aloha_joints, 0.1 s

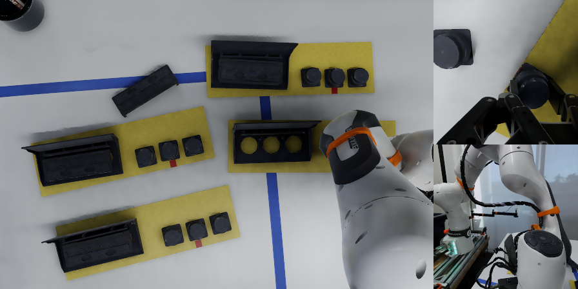R joints -4 40 -27 -124 42 156 1, 427 -312 29, -3 -2 -100, 91 41 -4, 40. Camera 458 72 966, 5 -7 -100, -11 -99 6
[-0.067, 0.704, -0.472, -2.170, 0.729, 2.727, 0.026, 0.45]

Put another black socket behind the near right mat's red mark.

[-0.093, 0.707, -0.444, -2.136, 0.753, 2.711, 0.015, 0.01]
